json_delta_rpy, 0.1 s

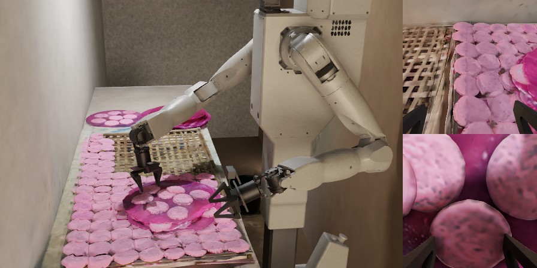R 565 69 60, -17 22 -96, 93 37 -8, 67. L 361 474 179, 92 4 -38, 4 -100 0, 89. Camera 547 1796 909, -10 -93 -34, -99 11 0

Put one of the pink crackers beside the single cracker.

{"right": {"position": {"x": -0.9, "y": 1.6, "z": 1.4}, "rotation": {"roll": 0.3, "pitch": 0.3, "yaw": 0.0}, "grip": 0.73}}
